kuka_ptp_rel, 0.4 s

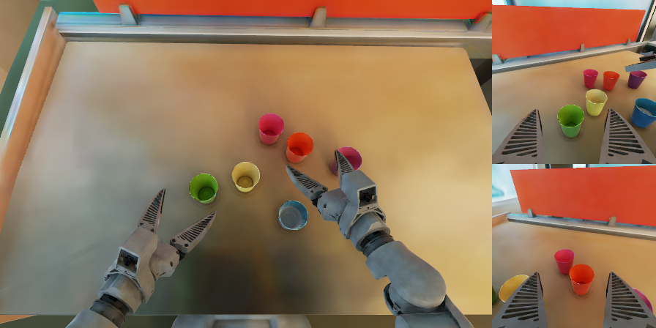R joints -48 -11 -2 -123 4 -64 16, 657 -163 183, 83 26 -50, 30 -95 0, 119. L joints 66 15 -1 -142 -6 63 -19, 547 136 183, 79 -35 -50, -40 -92 0, 119. Base. Camera 413 20 803, 36 -3 -93, 0 -100 3

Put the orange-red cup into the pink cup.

SET_base({forward 20.3, left -1.1, turn_left 0.00})
